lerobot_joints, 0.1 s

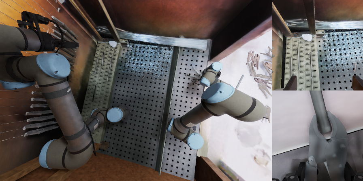R joints 73 -51 111 -152 -96 -276, 582 -383 46, 0 -13 -99, -98 19 -2, 63. L joints 109 -107 78 -87 -97 16, 370 546 718, 48 0 -88, 2 -100 1, 87. Camera 186 61 1165, 7 17 -98, 27 -95 -14
{"right_j1.pos": 73.3, "right_j2.pos": -51.3, "right_j3.pos": 110.7, "right_j4.pos": -152.3, "right_j5.pos": -96.0, "right_j6.pos": -276.1, "right_grip.pos": 72, "left_j1.pos": 109.0, "left_j2.pos": -107.3, "left_j3.pos": 78.1, "left_j4.pos": -87.1, "left_j5.pos": -97.5, "left_j6.pos": 15.7, "left_grip.pos": 100}

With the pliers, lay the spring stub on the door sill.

{"right_j1.pos": 73.4, "right_j2.pos": -51.0, "right_j3.pos": 110.7, "right_j4.pos": -152.5, "right_j5.pos": -96.0, "right_j6.pos": -276.1, "right_grip.pos": 26, "left_j1.pos": 109.0, "left_j2.pos": -107.3, "left_j3.pos": 78.1, "left_j4.pos": -87.1, "left_j5.pos": -97.5, "left_j6.pos": 15.7, "left_grip.pos": 100}
